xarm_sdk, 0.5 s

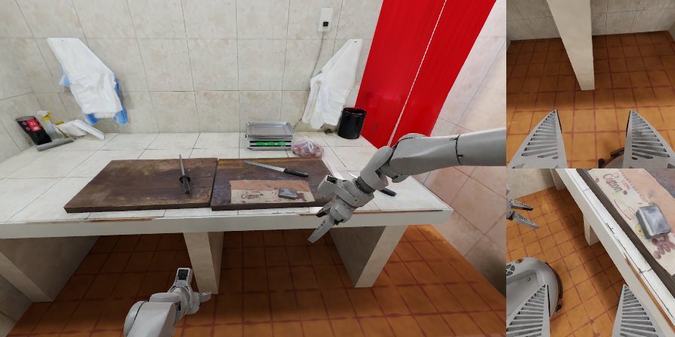R 568 -202 62, 17 38 -91, 90 -43 -1, 119. L 455 258 -195, 53 5 -85, 1 -100 -5, 119. Base. Camera 54 28 643, 84 0 -54, 0 -100 0
right.set_servo_cartesian([567.8, -202.4, 62.3, -179.1, -24.7, 64.0])
right.set_gripper_position(844)
left.set_servo_cartesian([455.2, 257.5, -194.7, -177.0, -31.8, -0.8])
left.set_gripper_position(844)
base.move(0.0, 0.0, 0.0)

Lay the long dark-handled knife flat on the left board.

right.set_servo_cartesian([583.2, -223.7, 94.4, -179.8, -27.6, 60.3])
left.set_servo_cartesian([455.0, 257.5, -194.9, -177.0, -31.8, -0.8])
